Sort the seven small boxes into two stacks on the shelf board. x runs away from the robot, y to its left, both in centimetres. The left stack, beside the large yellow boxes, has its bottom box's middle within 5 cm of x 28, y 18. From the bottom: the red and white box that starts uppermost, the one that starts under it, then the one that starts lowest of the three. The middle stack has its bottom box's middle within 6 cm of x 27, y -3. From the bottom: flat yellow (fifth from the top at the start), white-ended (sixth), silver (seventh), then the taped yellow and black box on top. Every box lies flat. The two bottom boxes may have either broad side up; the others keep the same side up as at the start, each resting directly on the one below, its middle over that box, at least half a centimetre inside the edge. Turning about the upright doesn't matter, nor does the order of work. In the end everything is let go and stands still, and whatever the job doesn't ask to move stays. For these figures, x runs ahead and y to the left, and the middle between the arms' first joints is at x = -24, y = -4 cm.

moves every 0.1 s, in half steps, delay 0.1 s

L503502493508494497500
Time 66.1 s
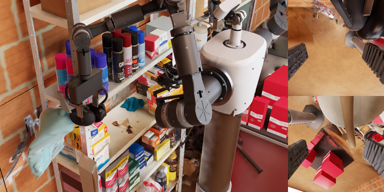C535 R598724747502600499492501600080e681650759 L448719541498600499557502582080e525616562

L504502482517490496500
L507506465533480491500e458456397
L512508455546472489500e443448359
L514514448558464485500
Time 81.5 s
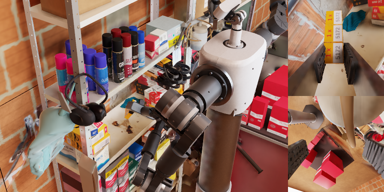C535 R598724747502600499492501600080e681650759 L483806660459554573587546515023e502794526

L430530478498454450490
L430532481500452451490
L434532483497452455490
L437528484498452460490
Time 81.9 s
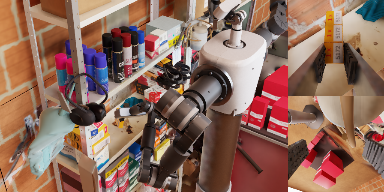C535 R598724747502600499492501600080e681650759 L468815654458571556587514547023e507794533

L453520489501466470490
L468514496500476480490
L484506499500488490490
L498498504e491496504
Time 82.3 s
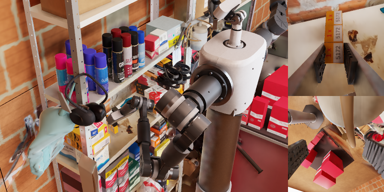C535 R598724747502600499492501600080e681650759 L460819652460578548577501564023e508793539

hold
hold
hold
hold
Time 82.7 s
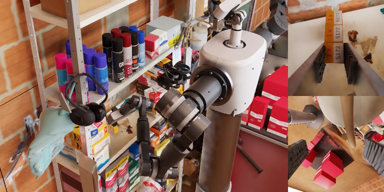C535 R598724747502600499492501600080e681650759 L461819653461578548577500564023e507793540

L493510505
L485522510499500498490
L484524509
L487520507
L494512502498500501519e479494495
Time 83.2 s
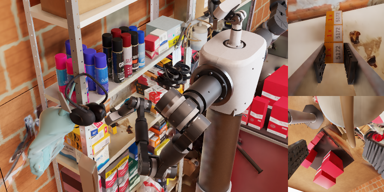C535 R598724747502600499492501600080e681650759 L458823655461579548577500563023e506792541

L499504498498500501519e477494495
L496498498498500501510
hold
hold
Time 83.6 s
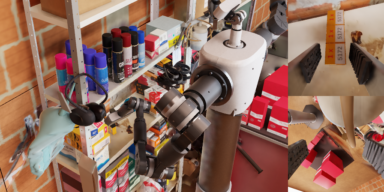C535 R598724747502600499492501600080e681650759 L458823655460579547577501564041e504792540

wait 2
L511480487
L521460475
L538454485503514510505
L550460494501528519505
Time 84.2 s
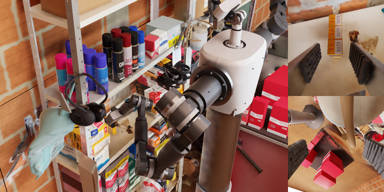C535 R598724747502600499492501600080e681650759 L462816652460577549580503560044e503792537

L567466501499544530512
L579468510500554542511
L584470511500556544513
L584472511499554547510
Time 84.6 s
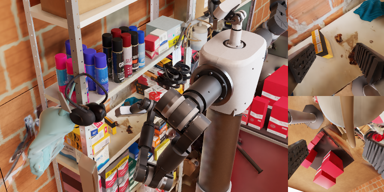C535 R598724747502600499492501600080e681650759 L480807655462564567592532522065e500793529

L583472517499552550511
L585472523497552551508
L586470532496550552507
L585468540494550553505e477486526
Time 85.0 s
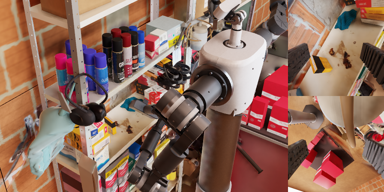C535 R598724747502600499492501600080e681650759 L497801660467553578578562491077e495791527

L586468552494548556500e480482548
L586470559492544555500
L585468564492544555500
L582466567494542556500
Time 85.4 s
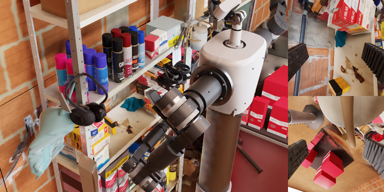C535 R598724747502600499492501600080e681650759 L515795671475545586537586465078e490786538

L562472552496532542500e493472566
L546478536498522528500e503484545
L524490517499510513500
L503498505
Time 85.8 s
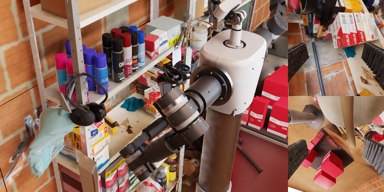C535 R598724747502600499492501600080e681650759 L525791680481542588509591459079e488781549

hold
hold
L486496522500496500500
L474490546500492500500
L459486573500488500500
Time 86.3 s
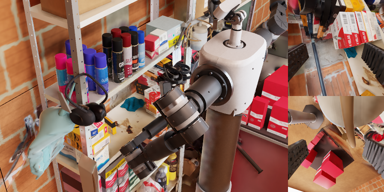C535 R598724747502600499492501600080e681650759 L523791684478543588510590458079e489779554

L450486595500486500500
L442490605501484502500
L444490607501484502500
L445492606501484502500
